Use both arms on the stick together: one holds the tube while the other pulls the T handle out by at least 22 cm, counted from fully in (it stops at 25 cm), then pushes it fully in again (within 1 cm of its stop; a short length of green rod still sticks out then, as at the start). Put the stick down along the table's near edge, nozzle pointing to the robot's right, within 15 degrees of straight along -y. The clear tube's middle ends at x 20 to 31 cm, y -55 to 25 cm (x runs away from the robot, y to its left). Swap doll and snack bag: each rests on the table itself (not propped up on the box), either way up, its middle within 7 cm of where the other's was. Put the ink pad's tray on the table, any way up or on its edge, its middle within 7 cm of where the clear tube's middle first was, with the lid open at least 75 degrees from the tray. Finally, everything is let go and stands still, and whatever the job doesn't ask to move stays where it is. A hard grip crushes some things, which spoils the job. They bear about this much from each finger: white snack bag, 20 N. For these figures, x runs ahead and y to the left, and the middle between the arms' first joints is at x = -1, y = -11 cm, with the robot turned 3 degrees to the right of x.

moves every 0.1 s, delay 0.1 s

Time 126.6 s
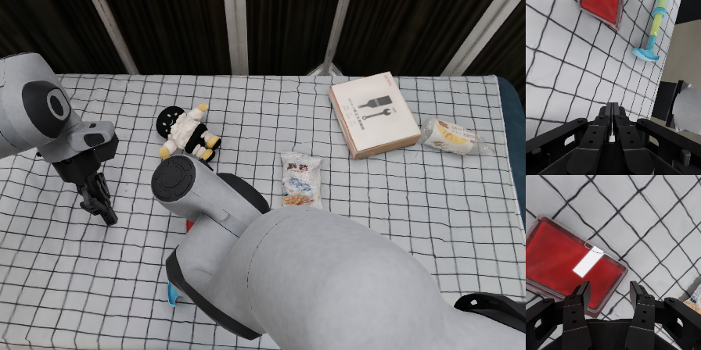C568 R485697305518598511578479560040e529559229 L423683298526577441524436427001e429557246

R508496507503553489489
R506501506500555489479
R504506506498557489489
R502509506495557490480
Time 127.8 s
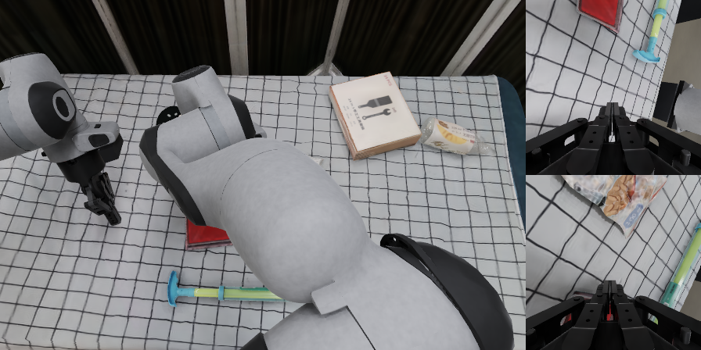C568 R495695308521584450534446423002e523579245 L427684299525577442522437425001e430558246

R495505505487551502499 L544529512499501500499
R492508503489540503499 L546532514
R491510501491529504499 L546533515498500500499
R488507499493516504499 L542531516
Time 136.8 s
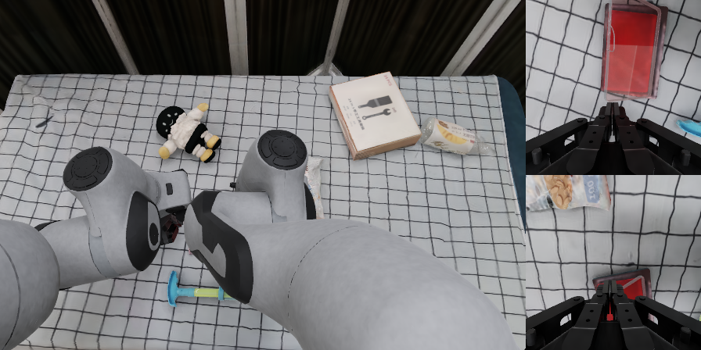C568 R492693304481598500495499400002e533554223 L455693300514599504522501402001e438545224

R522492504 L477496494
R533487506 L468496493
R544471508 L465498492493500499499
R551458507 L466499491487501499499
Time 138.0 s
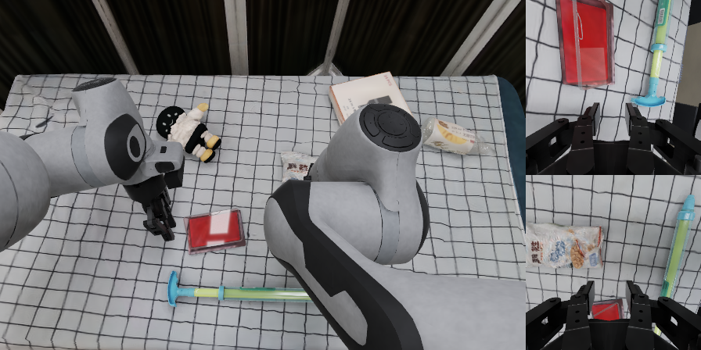C568 R529665294488599500506501400042e554541195 L454689293519581444509442419033e438555242

R583468445500492490536 L485517510470503505522
R578469449501492491526 L483514511476502506510
R565475458501494492522 L480511510484501506506
R553481466501495493510 L479507508490500506500
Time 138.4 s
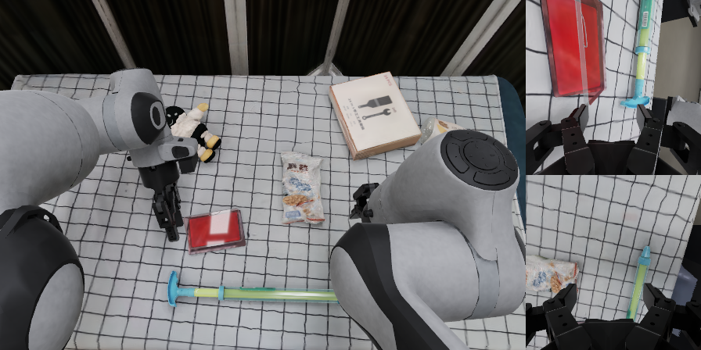C568 R549656280495600500515501401078e561540176 L456693295517564425506424436055e440567255

R537489478500498495507 L478504506494500506500
R526495487499499495500 L477501504496500506500
R520500493499500496500 L477501503497500507500
R518502496498500496500 L477501502497500507500
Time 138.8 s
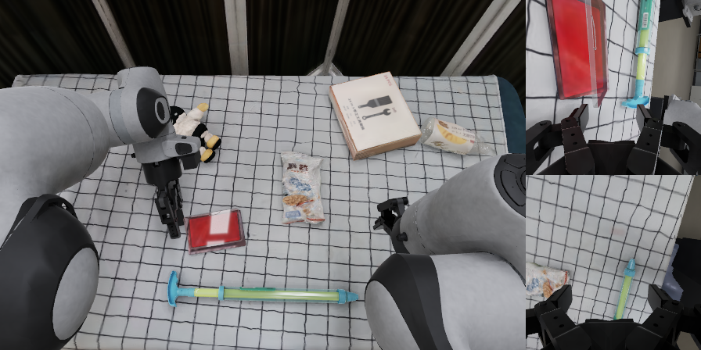C568 R554653275496600501517502402085e563542166 L456693296516563424506422437055e440571258

R518502497498500496500 L481502502497499505500
R518501498499501496500 L488503502498499503500
R516501499499501497500 L495504501
R511500499 L500503500
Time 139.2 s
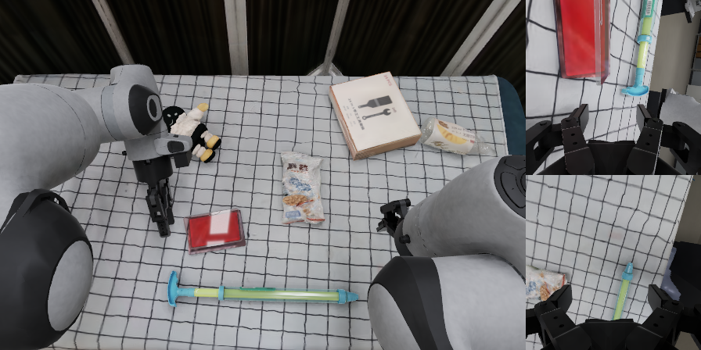C568 R557653275498600501518501402085e564542165 L450693296514562423511421439055e439572259

R506500499 L502501500
L502499500
hold
hold
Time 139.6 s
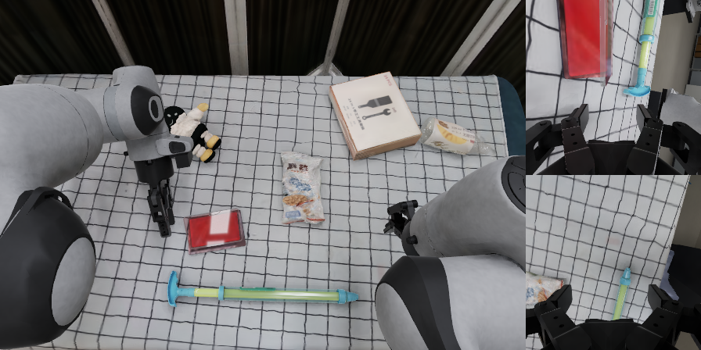C568 R558654274499600500517500402085e564542165 L450694296513561422511421439055e439573260

hold
hold
hold
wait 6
L501499498
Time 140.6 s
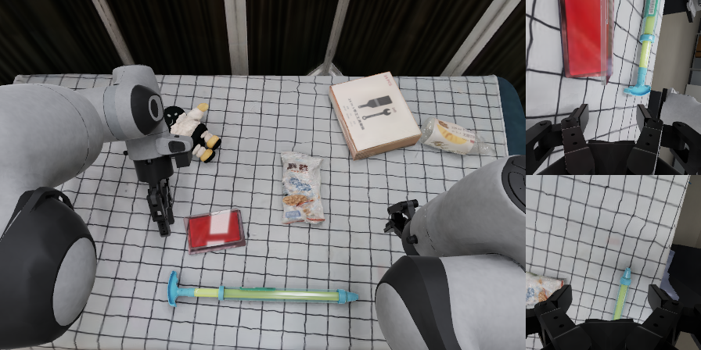C568 R558653274499600500517500401085e564542165 L450694296513562422511421439055e439573260

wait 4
L504499499
L508499499
L517500501
L525500502
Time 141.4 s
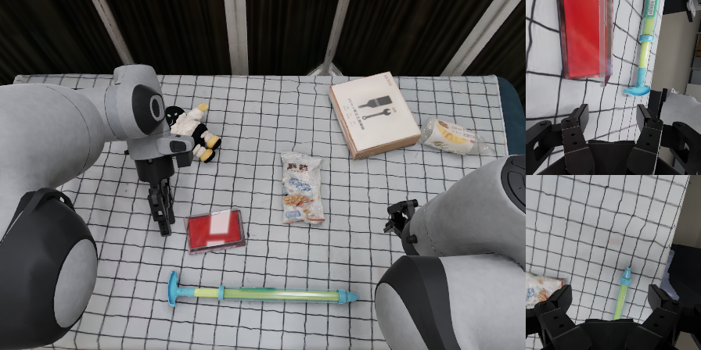C568 R558653274499600500517500401085e564542165 L451694296513562422510421439055e440572259

L533500504
L540500507
L541500510
L540501511500497499500
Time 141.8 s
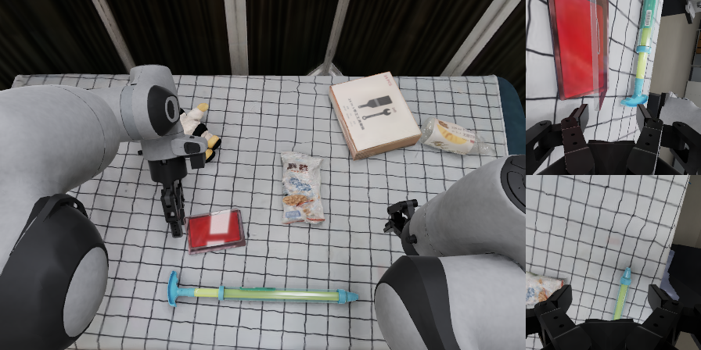C568 R558653274499600500517500401085e564542165 L458693296511562422510422439055e442572259

L533502511499497499500
L526503510499497499500
L518505509499496498460
L513507508498496498460
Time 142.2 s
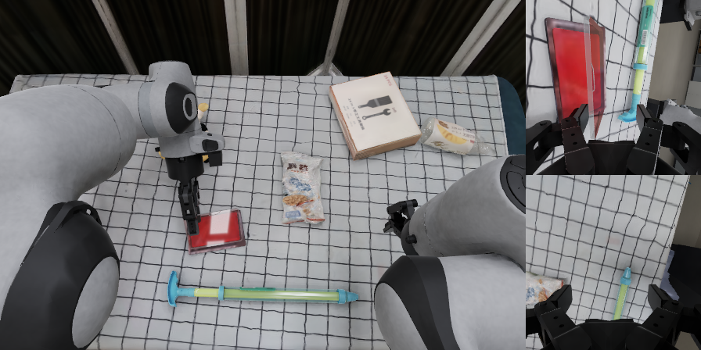C568 R558653274499600500517500401085e564542165 L466692297510563423509422438055e445572258

L510507507498496498460
L509507507498496499460
L509507507498496499475
L509507507498496499486
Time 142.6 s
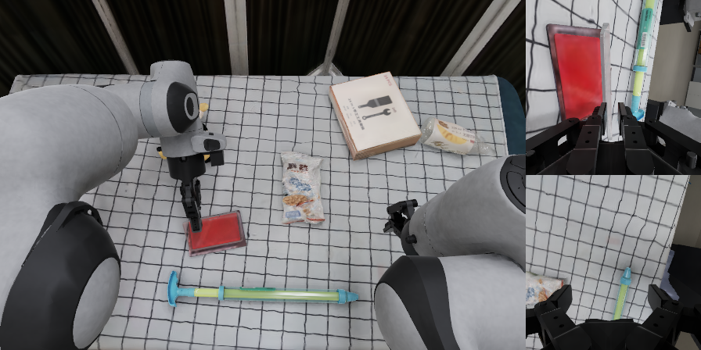C568 R558653274499600500517500401085e564542165 L467692297510563423510422438008e445573259

L507507507498497498500
L505506506
L502503504
L501500502
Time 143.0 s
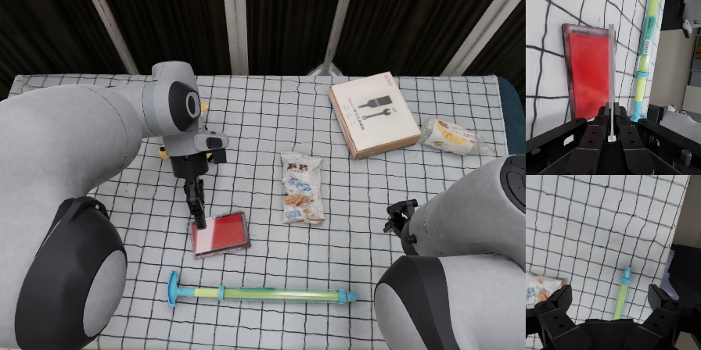C568 R558653274499600500517500401085e564542165 L469694299513561422510421440003e445575261

L500498501
L500498500
L500498499
L499496497502500501497
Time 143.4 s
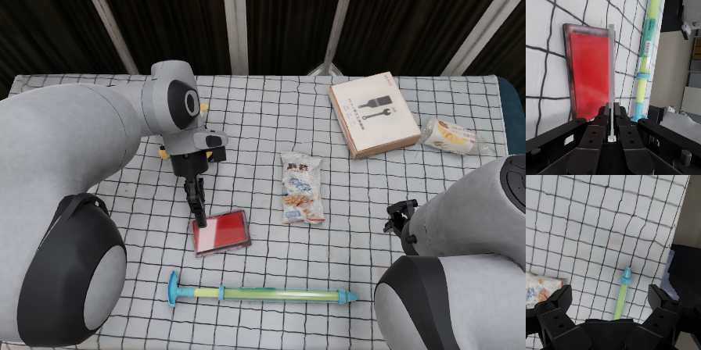C568 R558653274499600500517500401085e564542165 L469694299514561422510421440003e444575260

L497493497504500501497
L495487494510500502497
L494481491515501503497
L494476483523501505497
L494473476528501507497
L494473470532502508497
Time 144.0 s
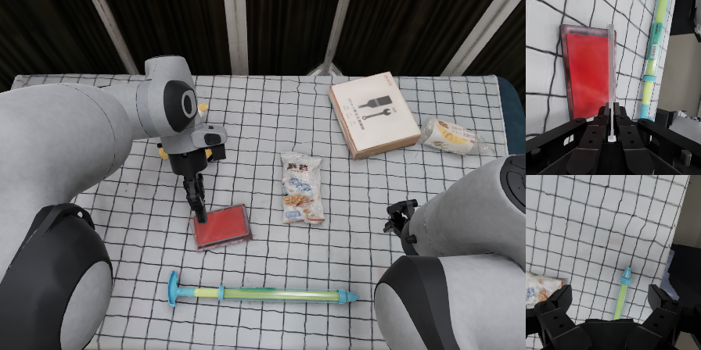C568 R558653274499600500517500401085e564542165 L469692302515571431513430430003e444569255

L493474465534503509497
L492478462535503509497
L491482461535503509497
L491487462534503508497
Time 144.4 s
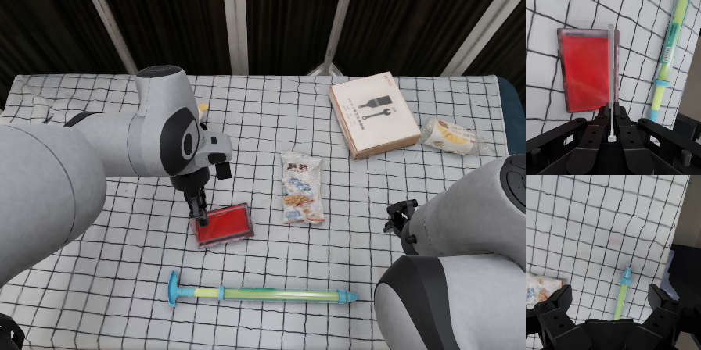C568 R558653274499600500517500401085e564542165 L471685297508592462518462409003e442551233

L491491463532503507497
L493494465532503507497
L495497466532503506497
L497499470526503505497
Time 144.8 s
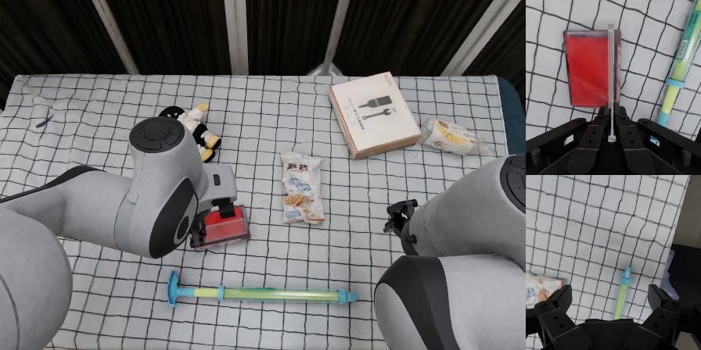C568 R558653274499600500517500401085e564542165 L470685291500600494520494402003e439543217

L498501472521504503497
L497502479513504501497
L497503486507504500497
L496503490504503500497
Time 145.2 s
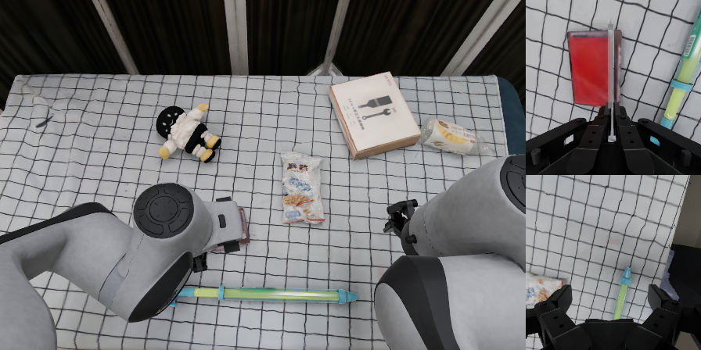C568 R558653274499600500517500401085e564542165 L470686286497600509520510402003e437541210

L496502493503503500497
L497501493503503500497
L497501492502504500497
L497501492502504500497
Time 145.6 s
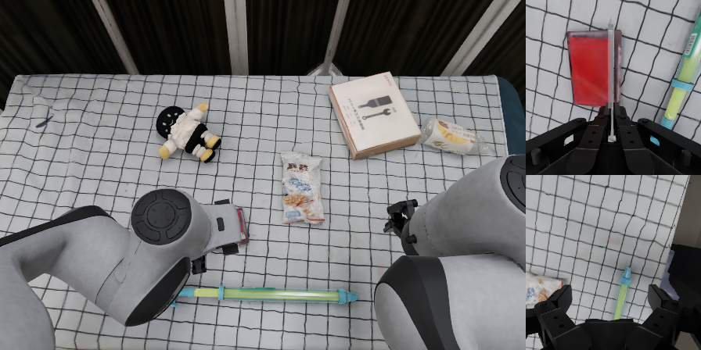C568 R558653274499600500517500401085e564542165 L470686286497599510520510403003e437541210

L497501492502504500497
L497501492502504500497
L497501493502503500497
L498499494
L498498497
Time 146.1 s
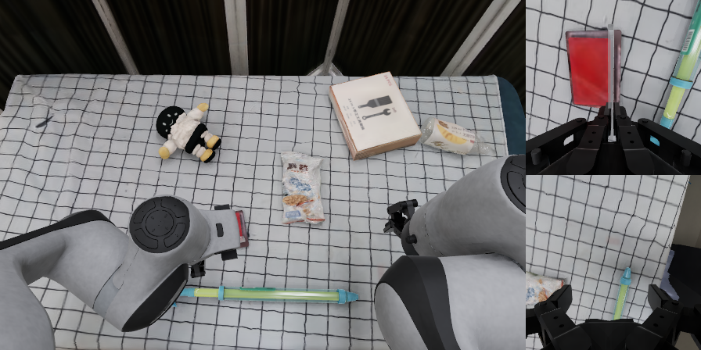C568 R558653274499600500517500401085e564542165 L470687285498599511518511402003e437541210

L498498497
L499498498
L499498499
L500498500
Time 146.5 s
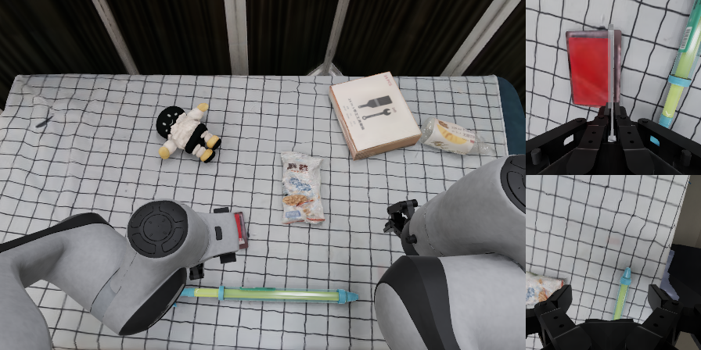C568 R558653274499600500517500401085e564542165 L469687284498599512517512402003e437541209

L500498501
hold
hold
hold
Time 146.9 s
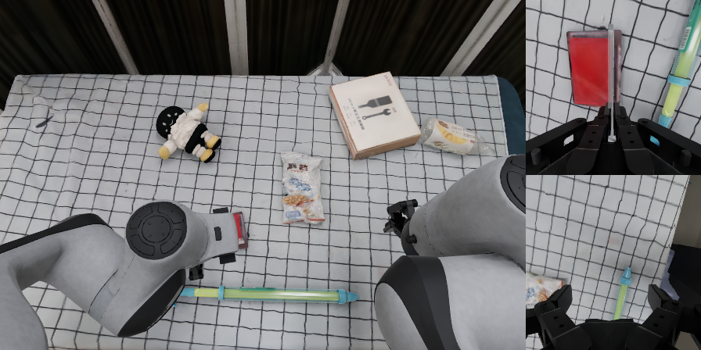C568 R558653274499600500517500401085e564542165 L469687284498599512517512402003e437541209

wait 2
L500500500500500500531
L500500500500500500531
L500500500500500500531
L500500500500500500519
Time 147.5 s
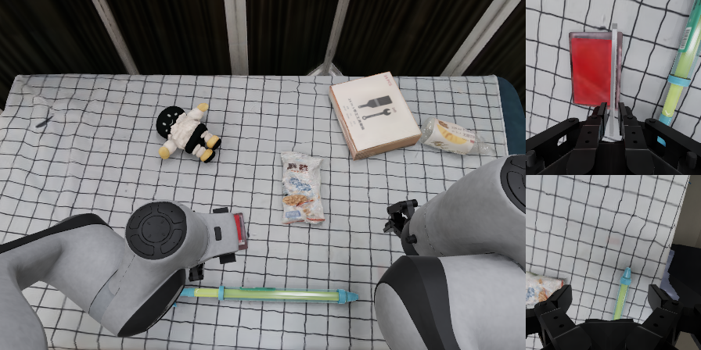C568 R558653274499600500517500401085e564542165 L469687284498599512517512402026e436541209

L500500500500500500508
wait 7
L500495500
L501489499
L496477497
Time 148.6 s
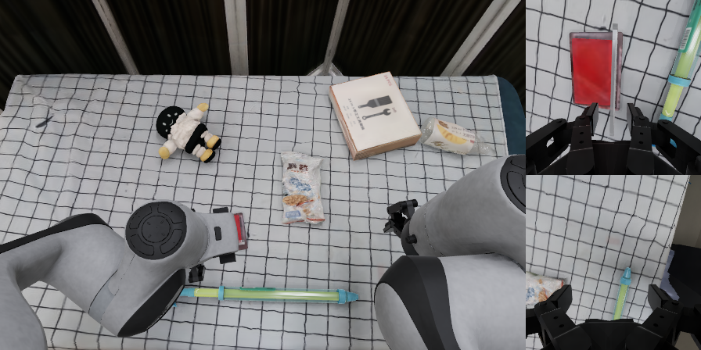C568 R558653274499600500517500401085e564542165 L469686285498599513517513402034e436541207

L492467494498500500500
L476457490497500500516
L463450487495501498516
L444450484494502497533
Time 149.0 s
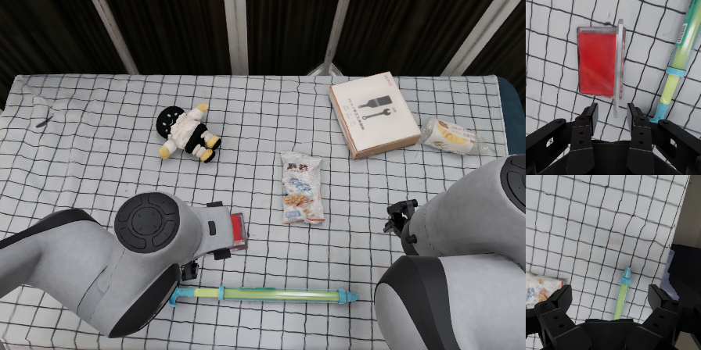C568 R558653274499600500517500401085e564542165 L465678284495599511518512402040e432540199

L432452482493502496522
L433459481493502495530
L441466482493502495518
L459476486495502495517
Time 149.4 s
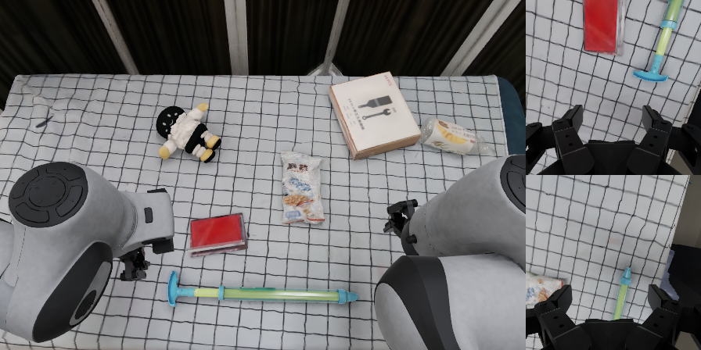C568 R558653274499600500517500401085e564542165 L442662281496600504519504402077e422541179

L472484490496503496508
L487492494497503497505
L496497496497504498500
L501499498498504499500
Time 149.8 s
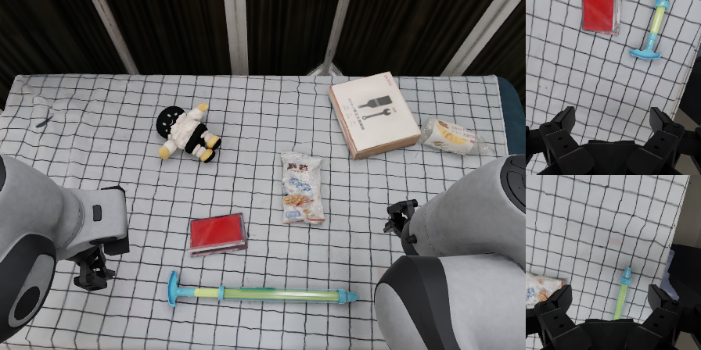C568 R558653274499600500517500401085e564542165 L434658278498600502520502402084e420543172

L502500499498504499500
L502500500498504499500
L502500500498504499500
L502499500499503499500
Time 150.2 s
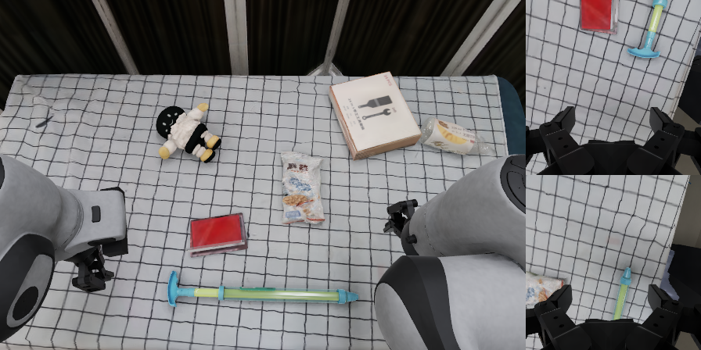C568 R558653274499600500517500401085e564542165 L434659278498600501518501402084e420543172

L502499501
L502499502
L502499502
L502499501
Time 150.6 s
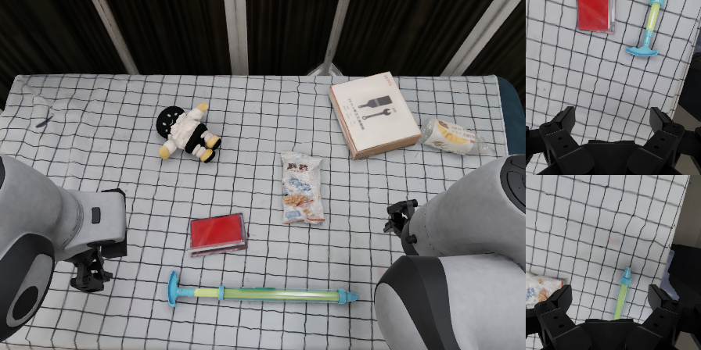C568 R558653274499600500517500401085e564542165 L434658278498600501516501401084e420543172

L502500501
L503501500
L502501500
L502501500
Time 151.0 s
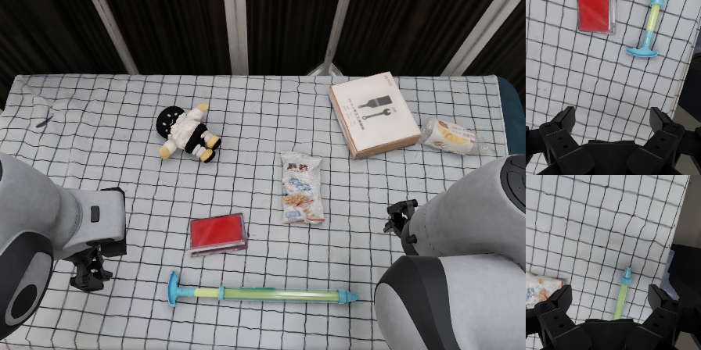C568 R558653274499600500517500401085e564542165 L435658278499600501517501401084e420543172

hold
hold
hold
hold
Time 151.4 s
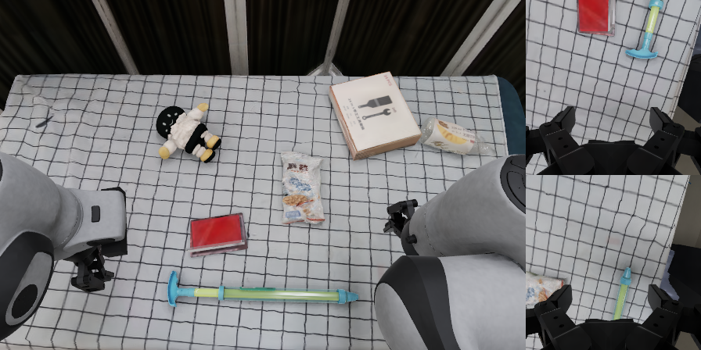C568 R558653274499600500517500401085e564542165 L435658278499600501517501401084e420543172

hold
hold
hold
hold
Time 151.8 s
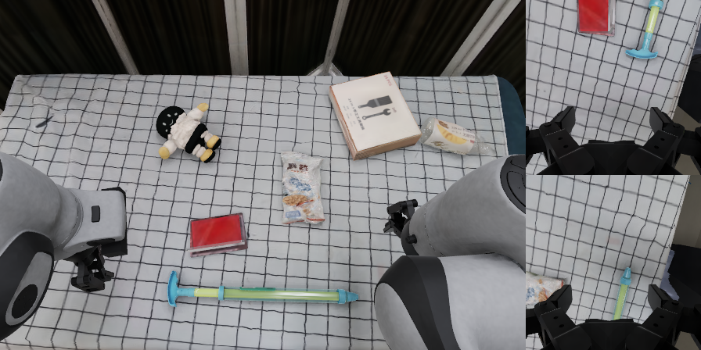C568 R558653274499600500517500401085e564542165 L435658278499600501517501401084e420543172

hold
hold
hold
hold
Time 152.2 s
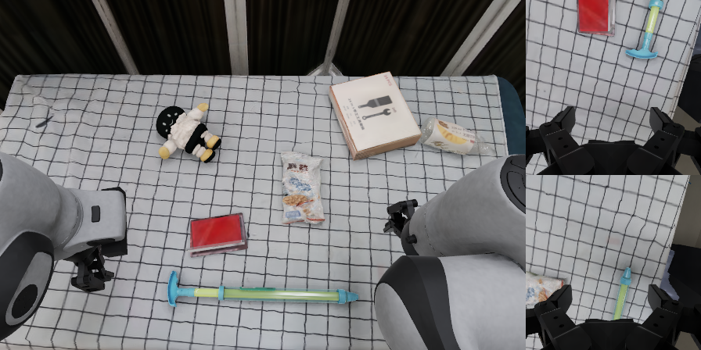C568 R558653274499600500517500401085e564542165 L435658278499600501517501401084e420543172

hold
hold
hold
hold
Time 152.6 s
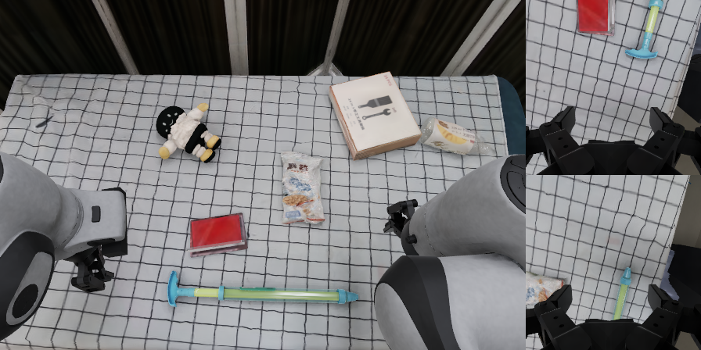C568 R558653274499600500517500401085e564542165 L435658278499600500517500401084e420543172

done
